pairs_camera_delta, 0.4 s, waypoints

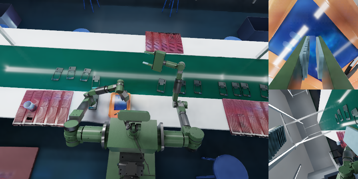R 86 -252 1142, -92 -31 25, -9 77 63, 86. L -108 85 1341, -2 50 87, 64 67 -38, 10. Camera 1247, 2 -50 -87

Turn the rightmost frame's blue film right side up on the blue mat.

R: position x=-2 y=+1 z=+1 rotation rx=+0.0 ry=+0.2 rz=-0.2 | L: position x=-6 y=+7 z=-4 rotation rx=-0.6 ry=+11.8 rz=+21.4 grip=-3
